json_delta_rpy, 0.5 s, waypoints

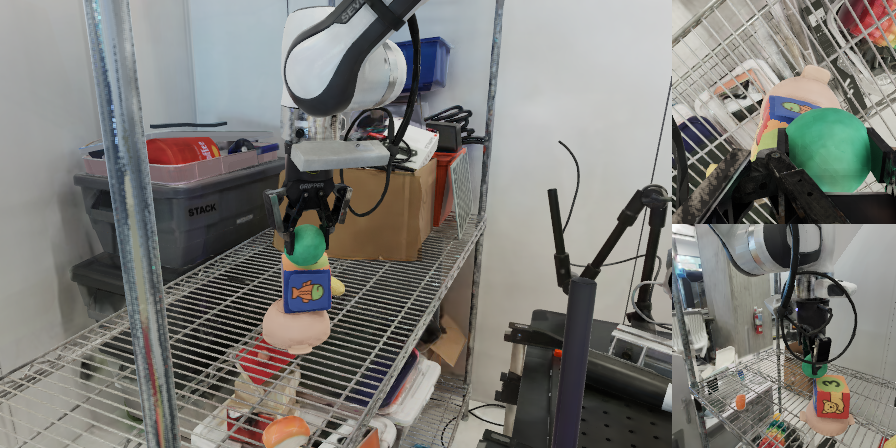R 678 -49 180, 5 1 -100, 58 82 4, 56. Camera 305 617 469, 41 -85 -31, -90 -44 0

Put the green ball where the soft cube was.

{"arm": {"position": {"x": 60.9, "y": 141.8, "z": -56.5}, "rotation": {"roll": -2.6, "pitch": -0.1, "yaw": 2.3}, "grip": 0.18}}
